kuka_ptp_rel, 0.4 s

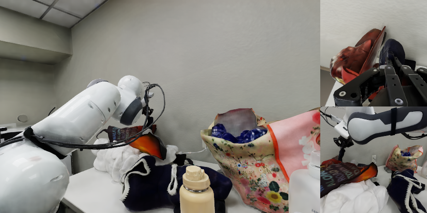R joints 2 54 45 -56 -53 143 -146, 840 402 346, 68 31 -67, 28 -95 -15, 9. Camera -74 -425 437, 79 61 -2, 61 -79 -6

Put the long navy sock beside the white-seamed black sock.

PTP_REL {A1 0.70, A2 5.74, A3 -2.43, A4 1.09, A5 -2.08, A6 2.95, A7 -0.56}
GRIP(0.0)
